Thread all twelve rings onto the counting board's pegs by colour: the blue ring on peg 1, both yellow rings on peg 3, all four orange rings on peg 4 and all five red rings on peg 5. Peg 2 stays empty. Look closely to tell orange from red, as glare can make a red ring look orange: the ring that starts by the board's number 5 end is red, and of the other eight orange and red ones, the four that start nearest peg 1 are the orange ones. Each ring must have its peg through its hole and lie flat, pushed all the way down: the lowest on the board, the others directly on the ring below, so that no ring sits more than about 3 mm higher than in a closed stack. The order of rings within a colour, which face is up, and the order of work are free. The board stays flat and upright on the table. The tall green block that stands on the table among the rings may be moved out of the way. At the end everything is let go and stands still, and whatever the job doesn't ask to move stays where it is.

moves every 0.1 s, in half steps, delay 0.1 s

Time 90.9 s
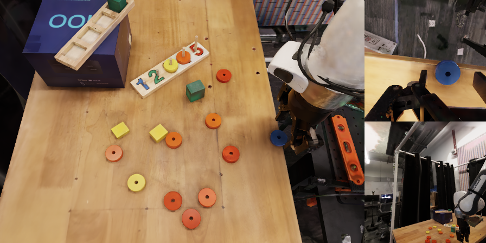C563 R558634309501600500512500401059e648494319

R493534499
R493528499
R493520499
R493514499
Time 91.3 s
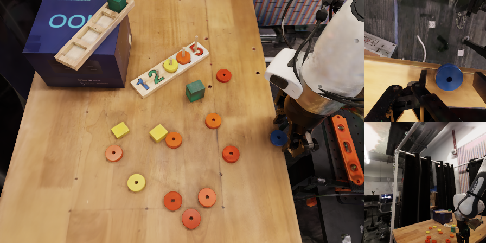C563 R558637309502600500512500401059e644493319

R493512499499502504493
R493510499499502504493
R496510499500502503488
R499508499499502501494
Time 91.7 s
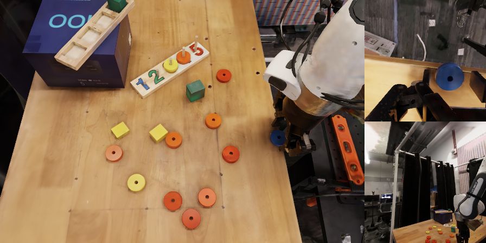C563 R557638308501600500512500401051e642493319

R500504500499502501491
R500502500500500500495
R500500500500500500460
R500500500500500500460
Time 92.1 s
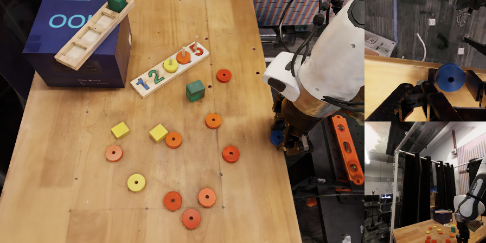C563 R557639308500600500512500401041e641493319

R500500500500500500460
R501500501500500500464
R497490503500500500464
R493478504500502500464
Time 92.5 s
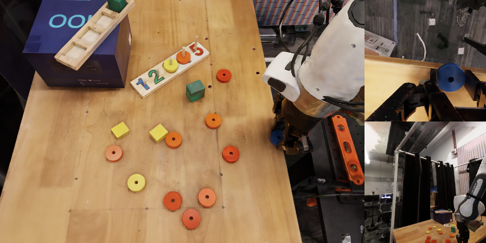C563 R557639308500600500512500401036e641493319

R464464518
R437452531
R406444549
R386444562500502497490
R373452570
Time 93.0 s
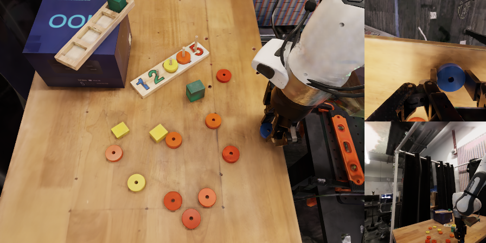C563 R548633312497600500509500400036e640494319

R365462573501500493490
R362470570501498490490
R359476567501498490490
R356482564498498490490
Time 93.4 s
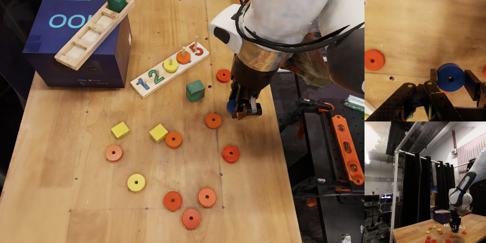C563 R530626322496600500507501400036e630495320

R354486563498498490490
R353492562497498492490
R352498560497498492490
R351508557496498493490
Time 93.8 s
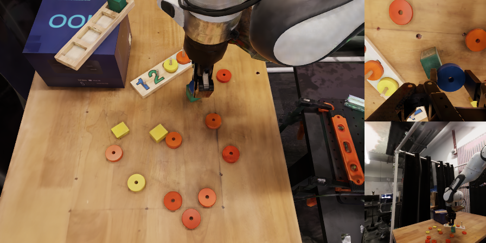C563 R510622333497600502505502400036e615499320

R353516556496498493490
R370530547494498492490
R386540538494498492490
R416544525494496492490
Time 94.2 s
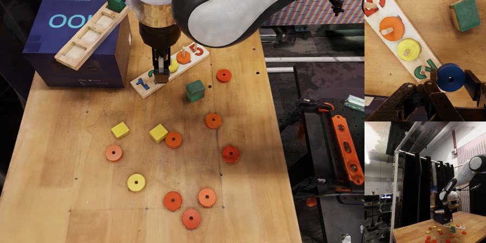C563 R491624342497600502503502400036e599506322

R439540511494496494490
R462526500494496494490
R479510493493494496490
R487498490493494496490
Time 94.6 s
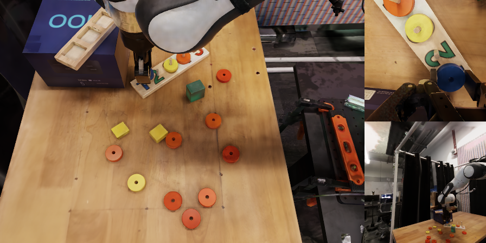C563 R483631346499600503503503400036e590513323

R494492489493496496490
R497492489493496496490
R498494487493496496490
R497496492494496497490
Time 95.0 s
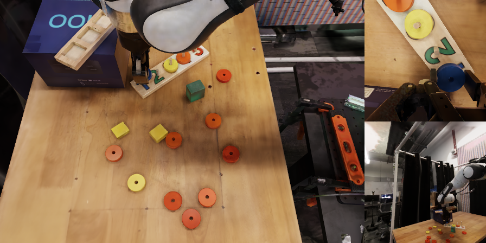C563 R482630346499600502503502400036e589514323

R497500494
R497502497
R499504499
hold
